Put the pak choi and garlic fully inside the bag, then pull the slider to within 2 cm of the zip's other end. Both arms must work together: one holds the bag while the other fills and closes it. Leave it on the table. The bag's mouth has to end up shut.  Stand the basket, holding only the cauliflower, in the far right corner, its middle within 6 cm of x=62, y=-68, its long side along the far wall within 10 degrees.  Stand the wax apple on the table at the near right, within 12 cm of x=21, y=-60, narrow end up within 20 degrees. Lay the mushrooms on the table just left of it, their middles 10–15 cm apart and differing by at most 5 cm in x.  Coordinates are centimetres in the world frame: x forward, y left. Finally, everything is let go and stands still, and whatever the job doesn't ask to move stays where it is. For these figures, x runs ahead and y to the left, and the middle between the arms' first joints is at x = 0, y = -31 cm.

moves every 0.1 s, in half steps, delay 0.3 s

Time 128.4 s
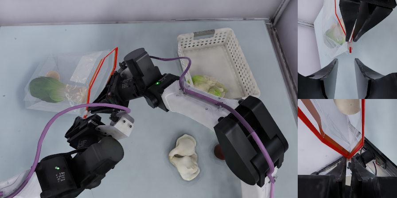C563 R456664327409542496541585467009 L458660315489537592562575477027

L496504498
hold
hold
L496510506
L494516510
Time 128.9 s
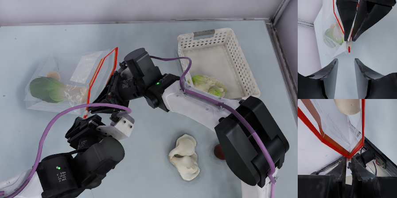C563 R456664327409542496541585467009 L458661315489538592562575477027

L493518512
L495522516500502500496
L495524518
L497522520
L501520520498502500494
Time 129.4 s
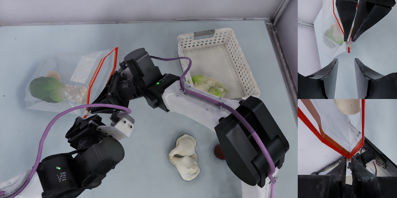C563 R456664327409542496541585467009 L458661315489537592562575477027

L503518522498502500495
L503516518
L501512514
L502508508
L500508508
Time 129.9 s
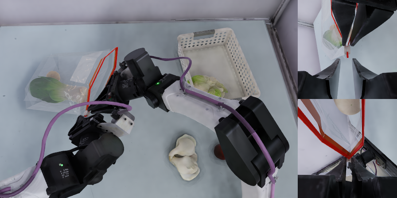C563 R456664327409542496541585467009 L458664318488537592561576477020

L500508508
L500508506
L498508506
L498508502
L498508500
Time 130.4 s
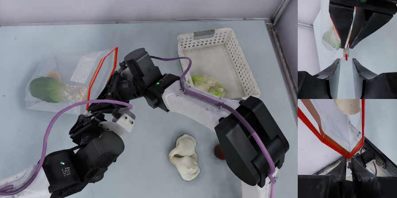C563 R456664327409542496541585467009 L458663319489537592562575477020

L500504500
hold
hold
hold
hold
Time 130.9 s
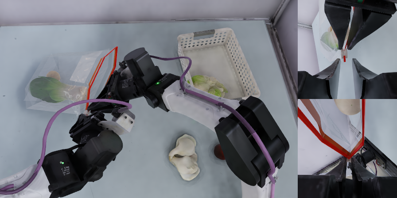C563 R456663327409541497540586468009 L458664319490538592562575476020

L496498500500500500495
L494496500500500500495
L494496500500500500491
L496494500500500500494
L498494500500500500494
L498494500
L498494500
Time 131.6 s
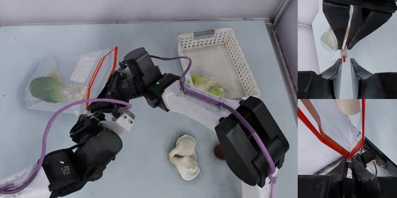C563 R456663327409541497540586468009 L458665319489538592561575476009

L498494498
L498494498
L498494498
L498494500
L498494500
L500496500500500500494
L500498500500500500494
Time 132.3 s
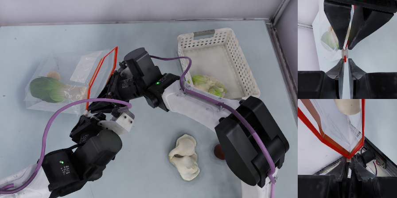C563 R456663327409542497540585467009 L457664319489538592561575476006

hold
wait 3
R500500498500498500514
R500500498500500500511
R500500498500500500509
hold
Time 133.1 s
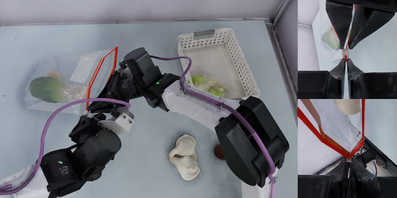C563 R456663327409542497540585467009 L457664319490538592561575476002

L502496502
hold
R498502496 L502496502
R496502492
R495502488 L502496502
R491502484
R493502486
R497502490
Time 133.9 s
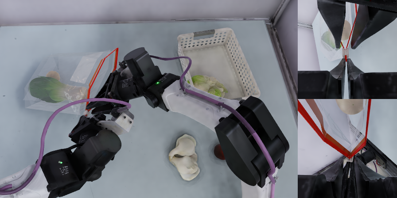C563 R456663327409542496540586468019 L457664319489538592561576476002

R500504496498502498480
R504504498498502498480
R502504498500502498489
R502504498500502498490
R502504498500502498490
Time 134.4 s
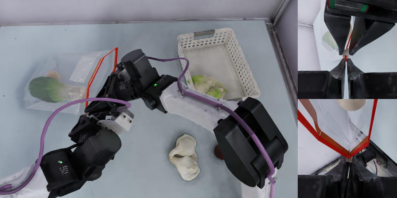C563 R455663325409541495541586468010 L457664319489538592561576476002

R502502498500502498490
hold
hold
hold
hold
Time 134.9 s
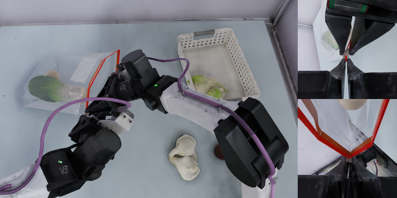C563 R455663325409542496541585467010 L457664319489538592561576476002

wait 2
R502502502
R502502504
R505502510
R507504518
R509506526
R510508533
R514508545
R519512557 L502502500502502498499
R522516571502502500491 L500504498
R528518584 L500506498502504500499
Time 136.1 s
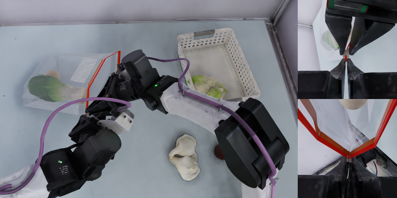C563 R455663326409542496541585468010 L457664319490538592561575476002

R532522590504508500491 L500508496502504500499
R533524592506508498491 L498510496504506500499
R535526592506510498491 L498510494504506500499
R535524592506510496491 L496508494504506500499
R537522592506510496491 L498506494504506500499
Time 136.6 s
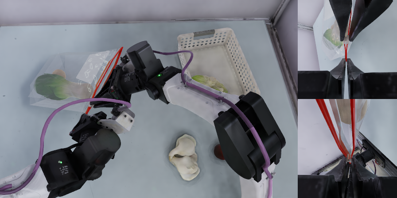C563 R459663333409541495540586468010 L458664320491536593561575476002

R539522592506508496491 L498506492504504498499
R541526592506510496491 L498506492504506498499
R541526590506510496491 L500508492504506498499
R543526590506510496491 L500506492504506498499
R543526590506508496491 L502504492506506498499
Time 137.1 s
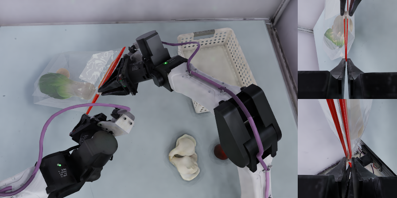C563 R463664344409542499540586469010 L458664320494534594561576477002

R546528586506508496491 L502508492506506498499
R546532584506508494491 L503512490506506498499
R544542576506508494491 L505520490506506496499
R542548572506508494491 L505528490506506496499
R541558566506508494491 L505538488506506496499
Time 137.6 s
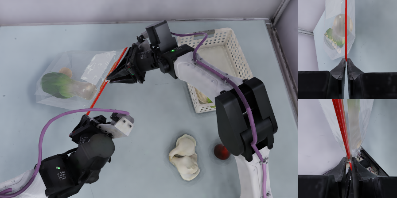C563 R469665355409542503539587470010 L458666320496532595561576477002

R539562564506508494491 L505544490506506496499
R539566562508508494491 L506548492506506496499
R537566562508506496491 L506548492508504496499
R537564562510506497491 L504546492508504498499
R537562564510506497491 L505546490508504498499
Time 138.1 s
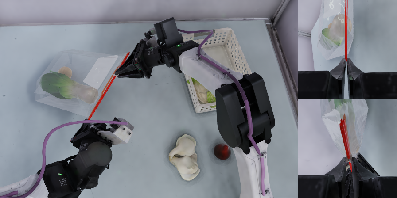C563 R474671362410544506540586470010 L458673318499530595562575477002

R537560562510508497491 L503546490508504494499
R537560562510508497491 L503550490506504492499
R537560558508508496491 L505548490506504490499
R535558556508506496491 L505546488505504490499
R534550550506506496491 L503538488503504490498
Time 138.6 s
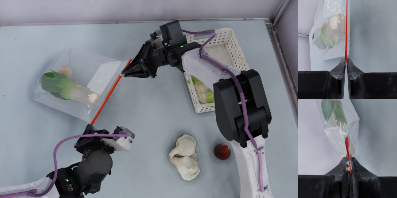C563 R478678367411545509541587473009 L459680318500526597560577479002

R528542545504506498492 L503530488503504488498
R524534537502506498492 L503522490501504488498
R520530533502506498492 L501518490499504490498
R518530531500506498492 L503514490499504490498
R519530529500506498492 L503514490498504492498
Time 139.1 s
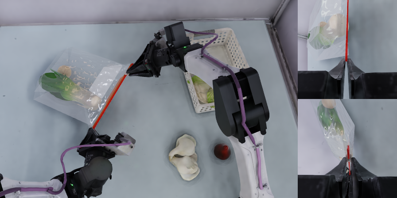C563 R480682371411545511541588476009 L459685318501523597560578481003

R519530529500506498492 L503514490498504492498
R519530529500506498492 L503514490498504492498
R517528525 L502512492496504492498
R511522519 L504508494498502492497
R504510508 L506504496498502492497
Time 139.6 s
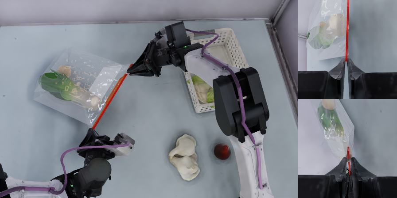C563 R481683372411545512541588475009 L458686317501523597560578481004

R498502504 L506502498498502494497
R496500500 L506502498
R496500500 L504500498
R496500500
R496500500
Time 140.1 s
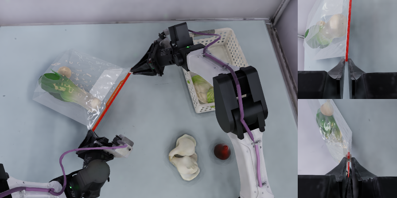C563 R483686375412545513541588474009 L458687317502524597562576480004

R496500500
R496500498
hold
hold
hold
